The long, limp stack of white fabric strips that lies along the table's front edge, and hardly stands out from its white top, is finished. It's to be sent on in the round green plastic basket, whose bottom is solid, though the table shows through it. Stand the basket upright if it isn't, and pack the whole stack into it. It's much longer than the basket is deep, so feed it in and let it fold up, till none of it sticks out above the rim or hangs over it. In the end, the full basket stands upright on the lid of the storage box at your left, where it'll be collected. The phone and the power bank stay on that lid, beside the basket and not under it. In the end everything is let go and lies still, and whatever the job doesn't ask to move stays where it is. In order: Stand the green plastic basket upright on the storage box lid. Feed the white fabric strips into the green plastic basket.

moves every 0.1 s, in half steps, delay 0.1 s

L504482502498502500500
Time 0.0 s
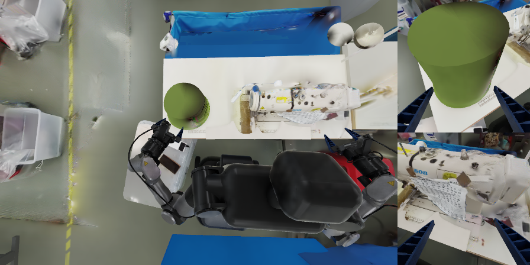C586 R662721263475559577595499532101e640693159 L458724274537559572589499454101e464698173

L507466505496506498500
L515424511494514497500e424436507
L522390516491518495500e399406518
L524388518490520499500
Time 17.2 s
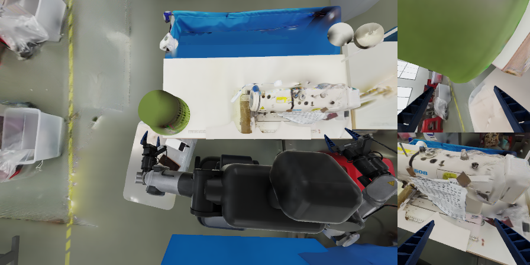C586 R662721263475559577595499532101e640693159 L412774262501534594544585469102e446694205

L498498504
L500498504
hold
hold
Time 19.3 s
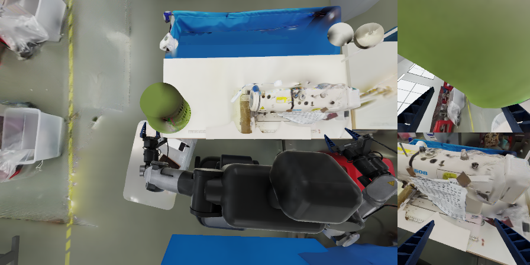C586 R662721263475559577595499532101e640693159 L413760277496510599544590493097e445693210

L502454502524492500500e501500486
L504454502524492498493
L502454502524492498494
L507456505524492496489
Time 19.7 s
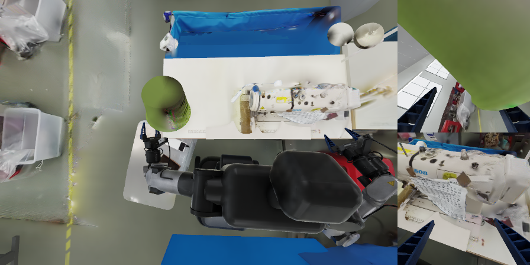C586 R662721263475559577595499532101e640693159 L414750278491492599545589512089e447695208

L509458507525492493492
L511460513525494493485
L514460517523496494489
L514468519521496492477e508510497
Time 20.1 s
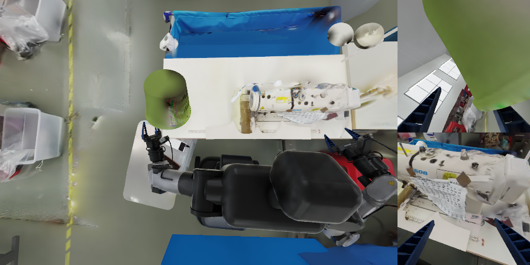C586 R662721263475559577595499532101e640693159 L416741280485475596548583529073e448697209

L516476519517496492482e512512495
L509484511514496495480
L509488511510498497488
L507492509506498499491
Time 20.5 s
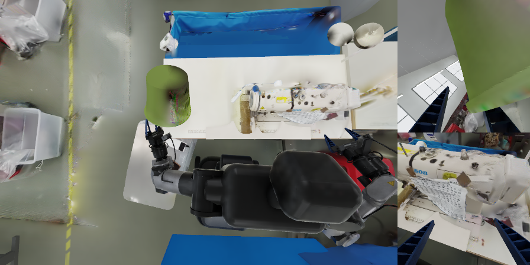C586 R662721263475559577595499532101e640693159 L419737283482464592551577540045e450699209

L505494506504498500500
L502498502
Le505504491
Le503504492
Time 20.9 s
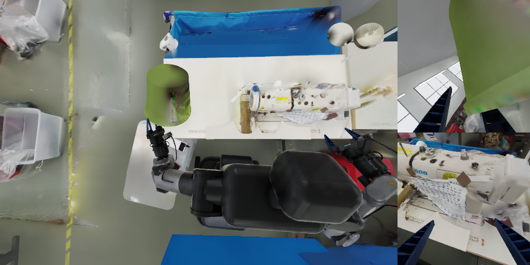C586 R662721263475559577595499532101e640693159 L420736285481462591551575542039e451699210

L496500496
hold
hold
hold
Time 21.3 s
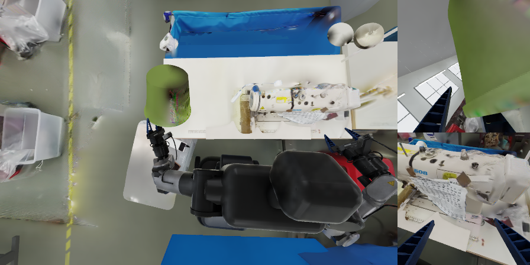C586 R662721263475559577595499532101e640693159 L420736284481462591551575542039e451699209

hold
hold
hold
L501500506500500500494
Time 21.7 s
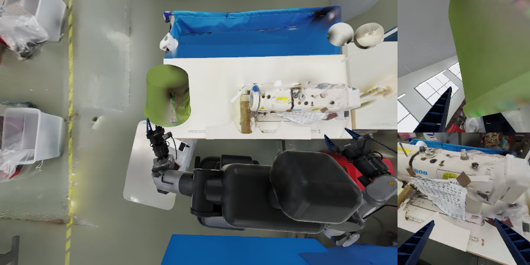C586 R662721263475559577595499532101e640693159 L420736284481462591551575542039e451699209

L501500510500500500494
L501498514502500500490
L502498516502500500493
L501492514500500498487
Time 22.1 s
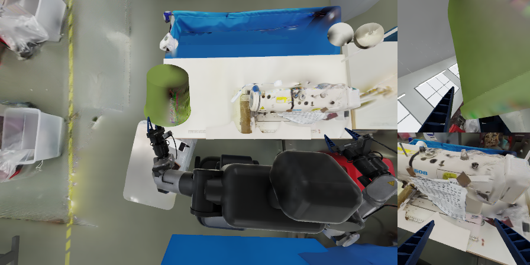C586 R662721263475559577595499532101e640693159 L420736286481462590550575542029e451699209

L503486510500500498490
L502480504500500500486e484482479
L502478502500500500490e486482475
L498476498500500500484
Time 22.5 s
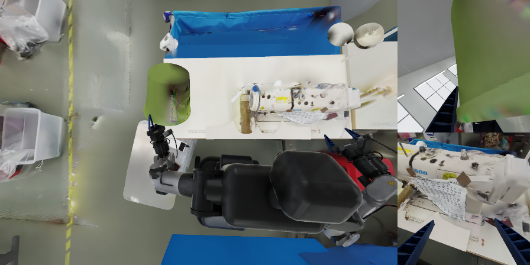C586 R662721263475559577595499532101e640693159 L421733288481462591551575542017e448697208

L500480502500500500485
L502480502500500500486
L502478500500500500487
L500470498500502500488
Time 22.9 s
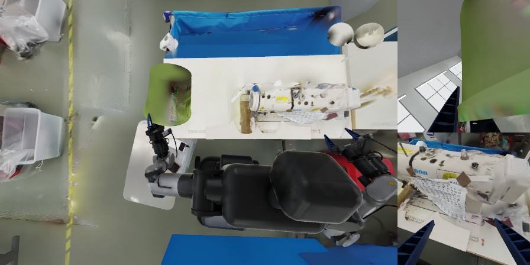C586 R662721263475559577595499532101e640693159 L422728289481462590550575543013e445692206

L500460500e477464474
L496458500e481466472
L496464498
L498480498
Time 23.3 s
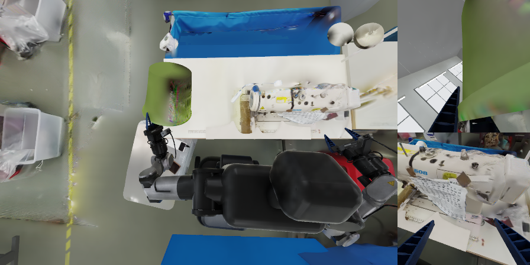C586 R662721263475559577595499532101e640693159 L422721288482462591551575542012e441686202

L500494500
hold
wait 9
L495488490499498506490
L490478479497498514490
